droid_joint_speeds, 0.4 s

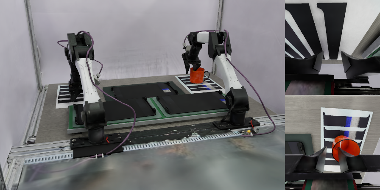R joints -2 141 133 -52 -1 -2, 573 -327 77, 51 0 -86, 0 -100 0, 42. L joints 8 132 110 -68 3 97, 444 389 25, 1 -6 -100, -100 -1 0, 64. Camera -914 343 565, 90 -22 -38, -24 -97 0

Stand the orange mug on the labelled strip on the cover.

[0.00, -0.01, -0.02, 0.01, 0.00, 0.00, 0.52, 0.00, 0.00, 0.00, 0.00, 0.00, 0.00, 0.27]
